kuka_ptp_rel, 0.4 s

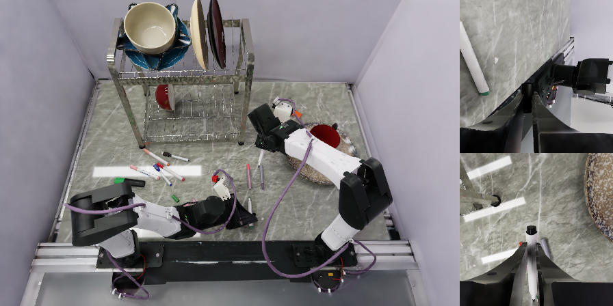R joints 34 94 71 -37 28 46, 351 -130 133, 65 -13 -75, -29 -95 -9, 12. L joints -73 90 25 41 -5 -74, 102 -75 80, 36 -84 -40, -13 -47 87, 11. Camera -172 20 956, 50 -3 -87, -1 -100 2

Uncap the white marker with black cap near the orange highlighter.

R: PTP_REL {A1 -3.81, A2 -1.54, A3 -9.70, A4 5.06, A5 -9.54, A6 -12.58}
R: GRIP(0.0)
L: PTP_REL {A1 5.11, A2 -8.73, A3 3.04, A4 -21.14, A5 -4.28, A6 11.79}
L: GRIP(0.0)
